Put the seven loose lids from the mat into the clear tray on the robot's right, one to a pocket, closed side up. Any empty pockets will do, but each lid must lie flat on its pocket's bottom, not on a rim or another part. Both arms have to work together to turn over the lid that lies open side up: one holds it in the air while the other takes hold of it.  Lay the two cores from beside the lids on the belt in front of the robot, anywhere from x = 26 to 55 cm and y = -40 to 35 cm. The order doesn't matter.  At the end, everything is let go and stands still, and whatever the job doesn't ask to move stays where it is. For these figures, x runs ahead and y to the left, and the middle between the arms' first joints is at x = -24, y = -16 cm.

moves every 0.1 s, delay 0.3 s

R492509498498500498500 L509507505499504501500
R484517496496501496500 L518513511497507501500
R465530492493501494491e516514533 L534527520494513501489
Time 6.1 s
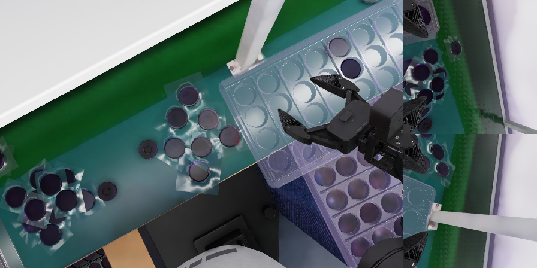C586 R543640283446559560574500567093e597598163 L371640190492558581599498511092e453620110

R452541490490501493491e511531550 L547535528493519502489e496481477
R443545487489499493487 L554539531492522502483e487478475
R442543490490499492491 L556541529491522502488
R442543490490499493493 L556540531492522502486
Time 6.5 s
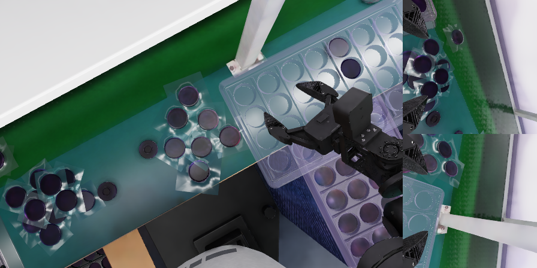C586 R536652281454569556577499564089e598603171 L380648196501562578600501498088e453618108

R441543492490500494500 L557539531492522501490
R449544492490501493500 L554542529492522502494e460499505
R453541493491501494500 L552543529492522502500e456504514
R472532497493501494500 L547544525492521502500
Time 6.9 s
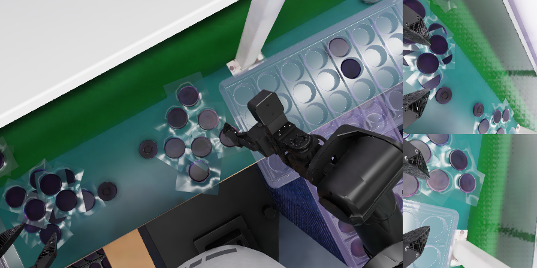C586 R516672276466583544578499563078e587623192 L401664208520572566595503468070e445613103

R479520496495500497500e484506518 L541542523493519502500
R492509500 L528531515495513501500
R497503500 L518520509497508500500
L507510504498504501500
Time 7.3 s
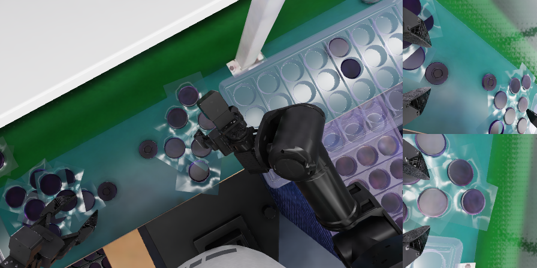C586 R501687273474590535579499562077e572631204 L420681219534580550581502441066e431615108

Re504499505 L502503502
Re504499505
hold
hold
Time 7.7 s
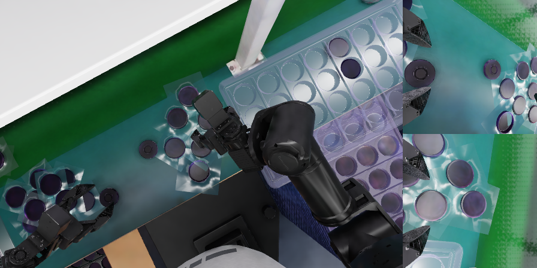C586 R500689273474591534579500561077e571632206 L427688222539582543575500433066e425618114

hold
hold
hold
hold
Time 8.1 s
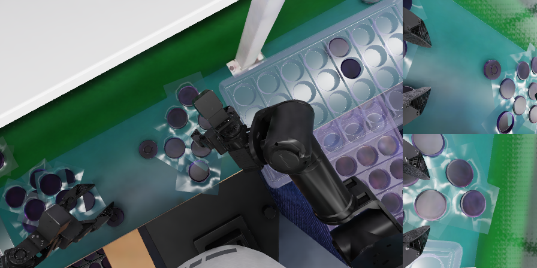C586 R500689273474591534579500561077e572631207 L427688222538582543574500433066e425618115

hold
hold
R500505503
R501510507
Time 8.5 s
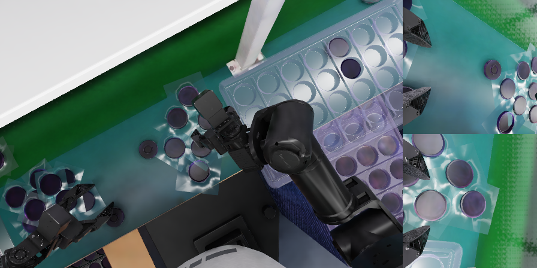C586 R500689273474591534579500561077e572631207 L427688222538582542574500433066e425618115

R503515505e520493516
R502517501e522492516
R503516498
R500511497
R500505499500499500475
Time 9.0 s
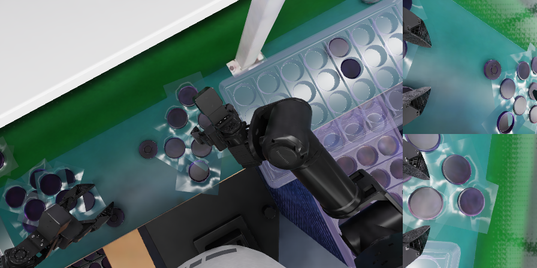C586 R499692275473590534579500561077e576630210 L427688222538582542574500433066e425618115

R500501499499499500475e508496508
R501500500500500500481e507497507
R501500501500500500490
R500500499500500500490
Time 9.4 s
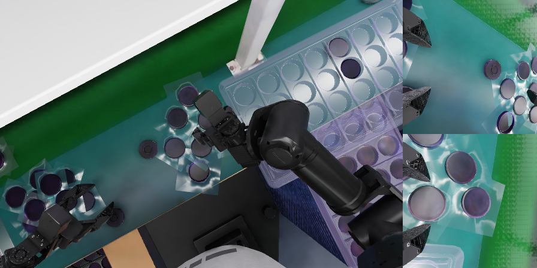C586 R500696275474590534579500562072e580629213 L427688222538582542574500433066e425618115

R500500499500500500490
hold
R500486500
R500472500
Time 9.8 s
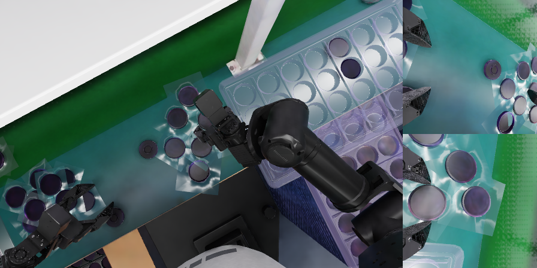C586 R500696275474591533579500562063e582628215 L427688222538582542574500433066e425618115

R514470499502500502490
R528474495503499503490e547476498
R549486486504497502490e576453491
R558493482506495503490
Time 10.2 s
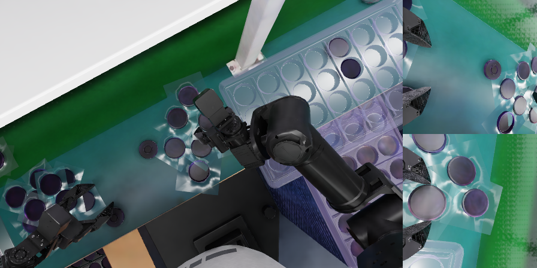C586 R501689274473591533578501562063e583627213 L427688222538582542574500433066e425618115

R562500475505494503490
R563504472504493502490
R560511473504494502490
R556516474503495501490
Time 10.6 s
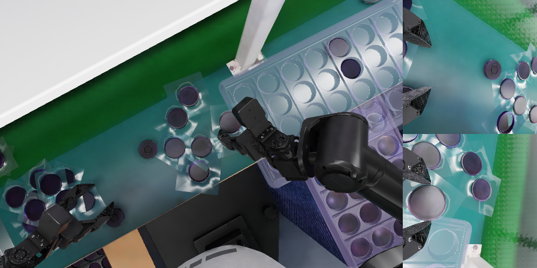C586 R518682270465585539576502565063e607608207 L427688222538582542574500433066e425618115

R543516480501497500490
R528512488
R513506495
R505502498
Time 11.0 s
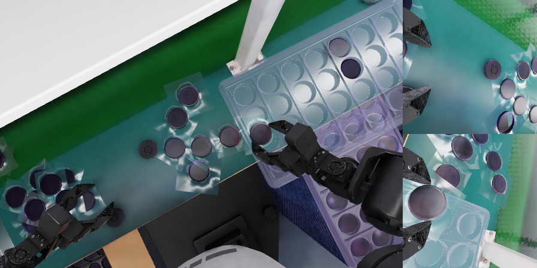C586 R536684263457580542570500571063e621583195 L427688222538582542574500433066e425618115

hold
hold
hold
hold
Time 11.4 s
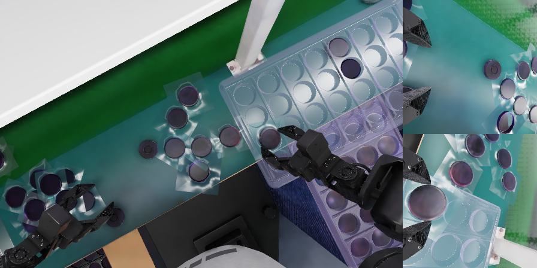C586 R543687260457580542570500572063e622578192 L427688222538582542574500433066e425618115

R499505502
R499510503
R500508500
R501504498499499499490
R501503498495499495490
R500503500492500491490
R498502503492499491490
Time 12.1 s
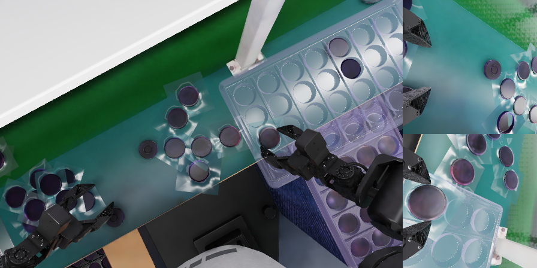C586 R543689260457580542570500571063e622580192 L427688222538582542574500433066e425618115

R496501505493499492490
R496499505497499495490
R496497505
R498499501
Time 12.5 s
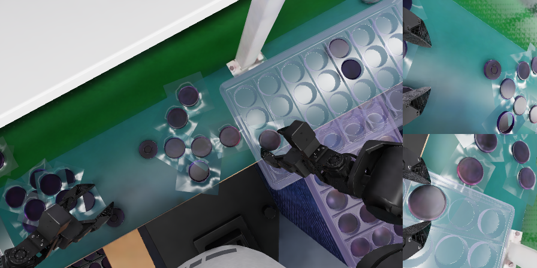C586 R544692259467589531570501572063e622584199 L427688222538582542574500433066e425618115

hold
hold
R499500501500500500514 L503492491
R500500501500500500512 L505485482
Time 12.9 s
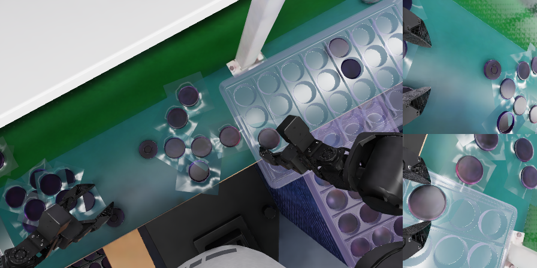C586 R543691260470591530569500572063e621587203 L427688222538582542574500433066e425617114

R500490500500500500509 L510493465
R500480500 L513503452
R482477500500498500500 L512510460
R464478498500497500500 L507511476
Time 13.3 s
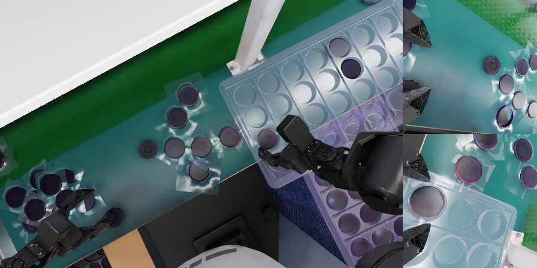C586 R543691260470591529569500572072e621587203 L428685217538582543574501433066e427614110

R441482498501495502500 L503506490
R429487498501494502500 L501502496
R422492497501493502500
R419494499501493503500
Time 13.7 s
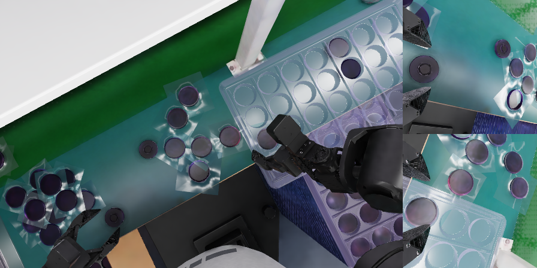C586 R534683258470591528567499574073e618593207 L431688204538582542574500433066e432607100

R420499497501493503500
R421504496500494503500e433539529
R430512493499494502500e444524529
R440519495500494500500
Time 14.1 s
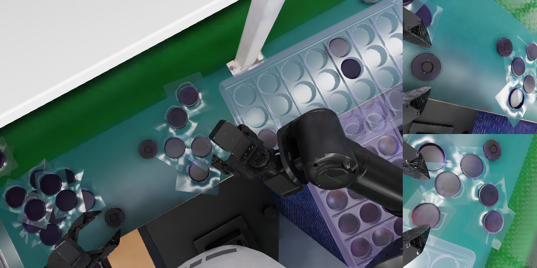C586 R506681256468591526560499580073e598617218 L431689204538582542574500433066e433607099

R459517495500496500500
R474512495500497501500e484501517
R490507499e496497514
R499503500
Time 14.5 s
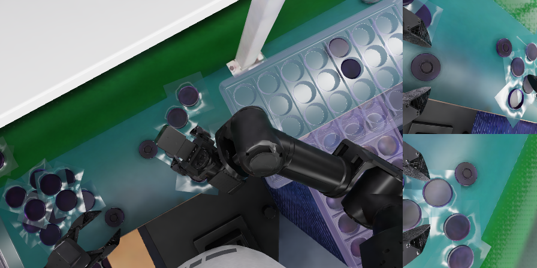C586 R480687255465591523555500584073e576628227 L431689204538582542574500433066e433607099

hold
hold
hold
R499512499 L501511499
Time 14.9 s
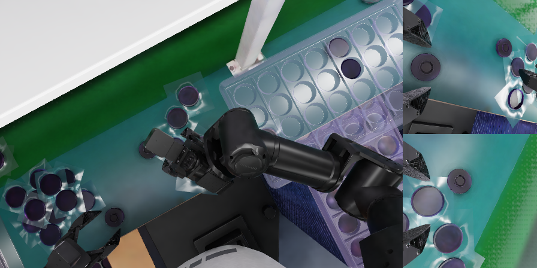C586 R475689254463590523553500585073e573628231 L431689204538582542574500433066e433607099

R499523497 L501521499
R502521496 L501521498
R502515497 L500515500
R501508499499500499478 L500507500500500500476
R501502499499500499478 L501502500500500500476
R499499500500500500483 L500501500500500500482
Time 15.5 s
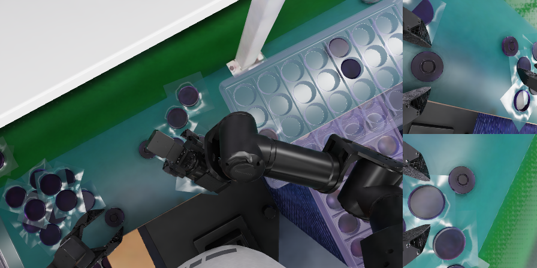C586 R475695254463590523553500585073e574628231 L432695204538582543574500433066e433608101

R499499500500500500490 L500501499500500500489
R499499500500500500490 L500501499500500500489
R498499500500500500490 L500501499500500500489
hold
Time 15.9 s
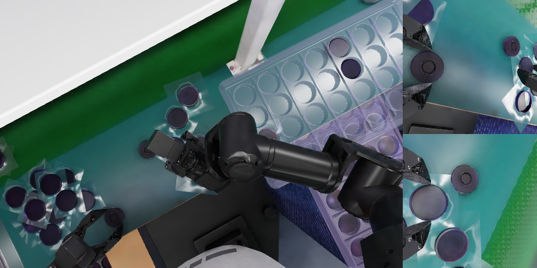C586 R475697254464591522553500585063e574628231 L432696204538582543574500433054e433609101

Re502498504
Re502498504
hold
hold
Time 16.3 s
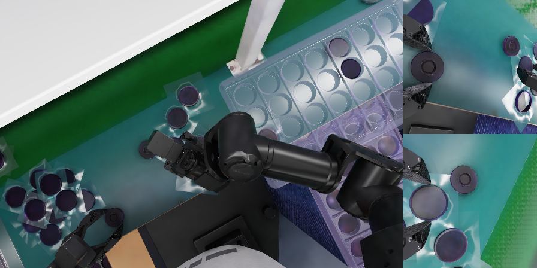C586 R475697254464591522553500585063e574628231 L432696204538582543574500433054e433609101

hold
R501487500 L500487500
R501473500 L500473500
R513470508501502503490 L489471519
R530475514501503503490 L477477536500502500490
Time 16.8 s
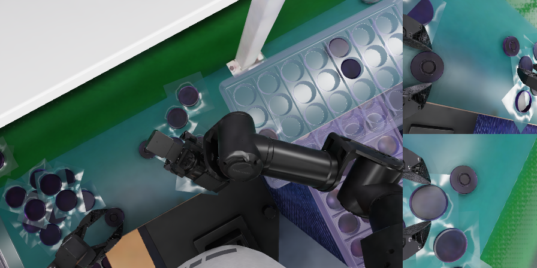C586 R475696254465591522553499585063e575627232 L432695204538582543575500433054e432609101

R552486520503504503490e559470503 L465482554501503501490
R558490524504506505490e572457498 L460486562502503501490
R566498522504506503490 L458493563502502501490
R564500521504506503490 L458497563501502501490
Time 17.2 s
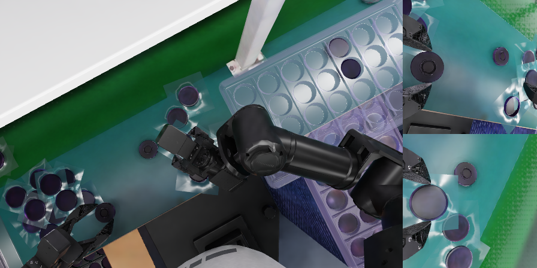C586 R484686257462589524555500584063e583622231 L426686212540582541574498433054e427612107

R566504519503506503490 L459499562500503501490
R566507518503506503490 L459499563
R563512515502505502490e529447486 L459503562501502501490
R559516513502504501490e519466478 L461507562501502500490
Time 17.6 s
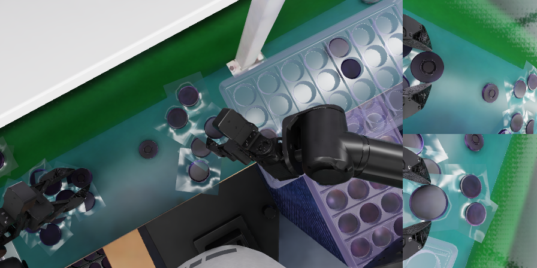C586 R508683268458584534563500578063e610601229 L410685237541582541572499431054e413619131

R543513510501504501490 L463512556500502500490
R528510505500503500490 L467515551
R512504503 L477513535500501500490
R504501501 L486508522
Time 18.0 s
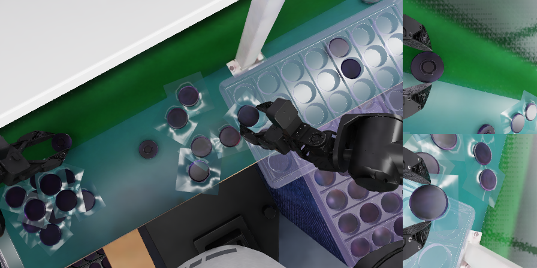C586 R530687276456580541568500574063e622582224 L394688261542582540570500428054e405619158

L493504510
L498500504
L499498501
L499499501
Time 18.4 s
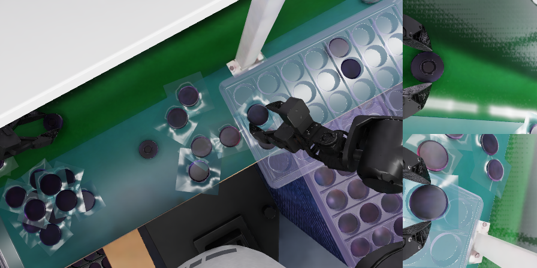C586 R535689277457580542569499572063e623580222 L386693274542582540569500428054e403614178

hold
hold
hold
hold
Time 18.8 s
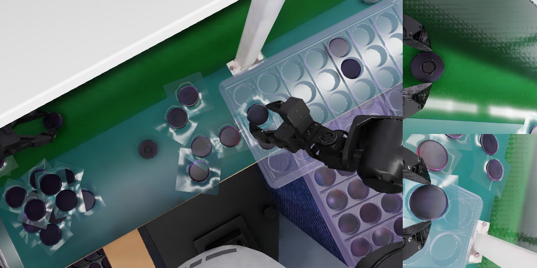C586 R535688277457580542569499572063e623580222 L386693275542582540569500428054e403614179

R500504499 L500503500
R499508499 L500507500
R501508498 L501509500
R503504498499500499490 L501507500
R502503498495500495490 L500504500
R501503500492500491490
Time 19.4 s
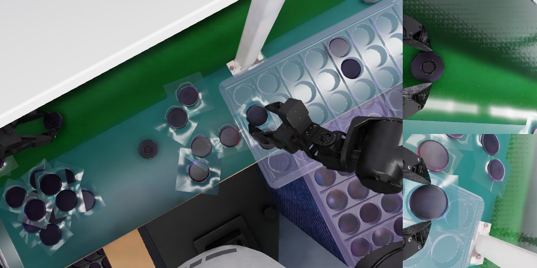C586 R535690276457580542569500572063e622581222 L386694275542582540569500427054e403614180

R498500503492499491490
R497499504493499491490
R497499504496499495490
R497499504
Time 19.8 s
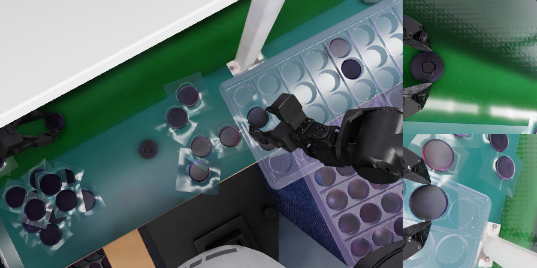C586 R536692275464587534570500571063e621582227 L386696275542582540569500427054e404613181

hold
hold
hold
R501500501500500500514 L500499500500500500514
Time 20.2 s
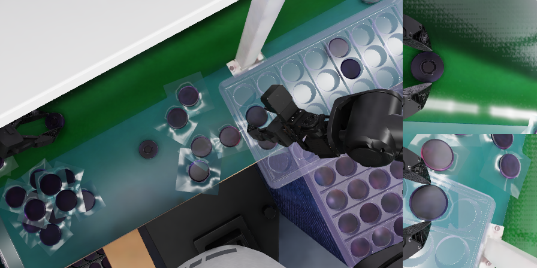C586 R535692275469591529569500572063e619583232 L386696275542582540569500427054e404613181

R501500501500500500512 L500499500500500500511
R501490501500500500509 L500490500499500500508
R500480500 L500481500
R482476506501505500500 L512472497
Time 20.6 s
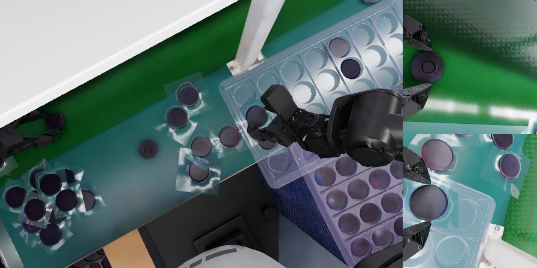C586 R535692276469591529569500572067e619583233 L386696275542582540569500427058e404613180

R466478511501510499500 L524469491
R444482519501513501500 L543473486501499501500
R430487523501515503500 L554476482
R422495525501516504500 L564487480501499500500
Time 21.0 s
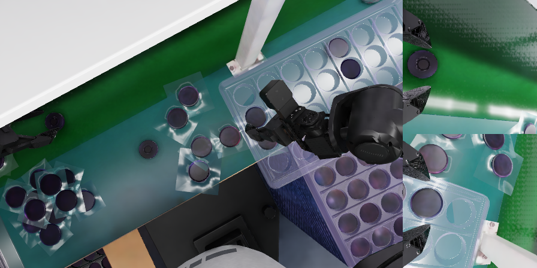C586 R532685277473591531574499567073e617584235 L389687274542582539569499428063e404616175

R424501525501516503500e422570505 L564495480
R432510519500515502500 L567499479500499499500
R439516516499514502500 L568499480
R460515510499510501500 L568503480501499499500
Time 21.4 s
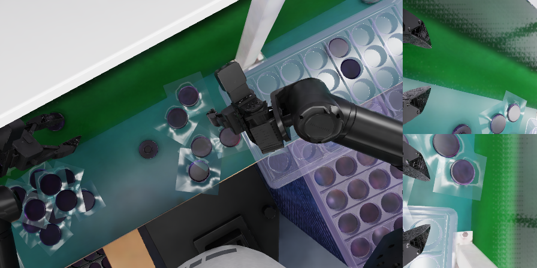C586 R508683286481591538588498548073e598610238 L410680267539582541571500430063e410623160

R475510506500506500500 L567508480
R490506503 L562516480500499498500
R495502500 L556520483
L539517487
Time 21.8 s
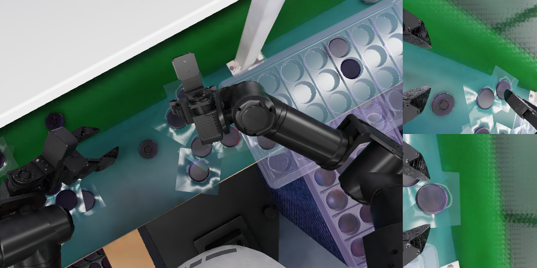C586 R488688292486591540595500532073e574625238 L436681259538582543573501432063e421629151

L525512491
L509506496
L505502497
hold
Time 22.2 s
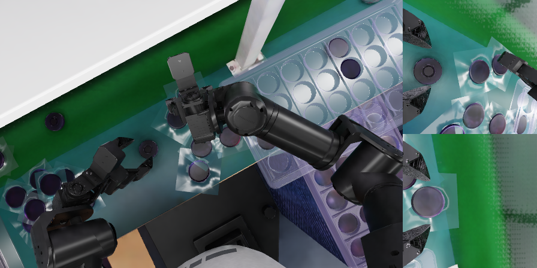C586 R486689293488591540595499531073e571626238 L454687254539582543574500433063e431632145

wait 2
R500510499 L501511500499499500500
R500521499 L502522501
R501522497 L502522499
R501516496 L501516498
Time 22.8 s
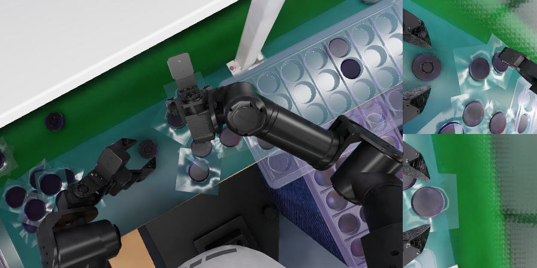C586 R486689293487590541595500531073e571626238 L456689253538582543574501433063e432632144

R500507498499500500478 L499507500500500500478
R501503498499500500478 L500502499500500499478
R501501498500500500484 L500499500500500499484
R501500499500500500490 L499500500500500500490
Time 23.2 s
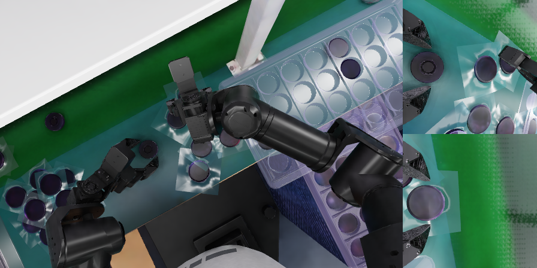C586 R486696293487590541595500531071e571626237 L456696253538582543574500433061e434632144

R501500499500500500490 L499500500500500500490
R500500499500500500490 L500500500500500500490
hold
R501487500 L500486500
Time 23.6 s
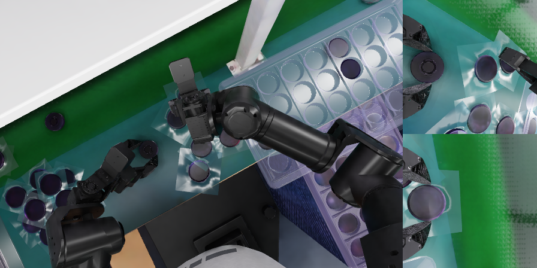C586 R486696293487590541595500531063e571626237 L456696253539582543574500433053e434632144

R501474500 L499472500
R517472497501498501490 L488469518
R535476493502496501490 L476475534501502501490
R554486486503491501490 L464484549501502501490
R560490481504486502490 L458491556501502501490
R568496480504485501490 L455499558500502501490
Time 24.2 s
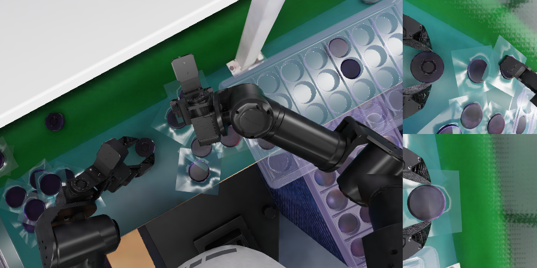C586 R490687291485590541595501533063e578623237 L454687257539582542574499432053e431632149

R567499480504485502490e572430480 L456505558500503500490
R568501479504486501490e559422482 L460513552
R544503483502492499490 L476509529
R539504484501493498490 L481512526500501500490e490483530
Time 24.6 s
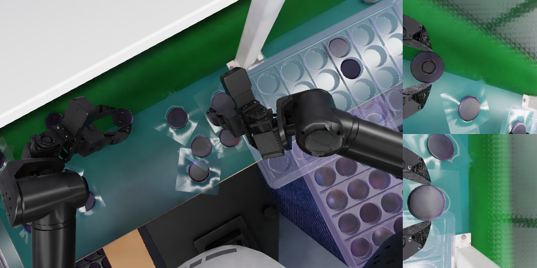C586 R510683285475587542588503548063e603608233 L440685276540582541571500430053e423629167

R528500490501493501490 L490509519e490486521
R546505484502489500490 L486507512
R558505481504486502490 L492509510
R570512477503488500490 L495507507
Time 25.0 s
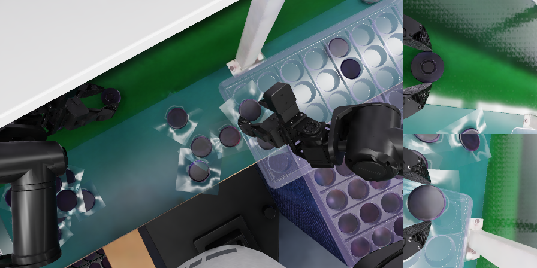C586 R530683279465584541579502562063e621583225 L429690292542581540569500428053e419622184

R566514479502490499490 L500501503
R545511487502493499490 L501499502
R530509492501496499490 L501499501e494495502
R512504497 Le494496501
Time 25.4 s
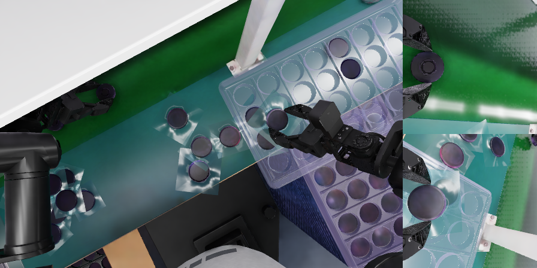C586 R547684273455580539566502575063e626570211 L425693295542582540569500428053e418619189

R506503498 L498501499
hold
hold
hold
